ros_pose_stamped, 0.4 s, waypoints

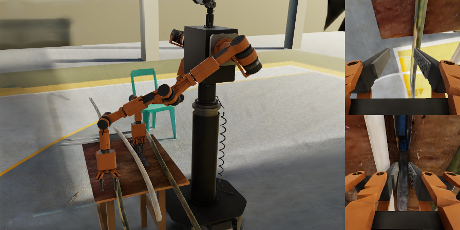R 352 -211 16, 1 1 -100, -100 -1 -1, 21. L 616 243 81, 0 1 -100, -100 9 0, 51. Base. Camera 773 1536 911, -33 -88 -34, -94 35 0
right_pose: {position: {x: 0.3524, y: -0.2109, z: 0.0157}, orientation: {x: -0.710, y: 0.705, z: -0.001, w: 0.005}}
right_gripper: {position: 0.0209}
left_pose: {position: {x: 0.6165, y: 0.2430, z: 0.0813}, orientation: {x: -0.673, y: 0.739, z: 0.004, w: 0.003}}
left_gripper: {position: 0.0513}
base: {forward: 0.0000, left: 0.0000, turn_left: 0.000}

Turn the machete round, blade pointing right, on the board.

right_pose: {position: {x: 0.3486, y: -0.2119, z: 0.0207}, orientation: {x: -0.709, y: 0.705, z: 0.000, w: 0.003}}
right_gripper: {position: 0.0000}
left_pose: {position: {x: 0.6164, y: 0.2428, z: 0.0813}, orientation: {x: -0.674, y: 0.739, z: 0.004, w: 0.002}}
left_gripper: {position: 0.0528}
base: {forward: -0.0001, left: -0.0001, turn_left: 0.000}
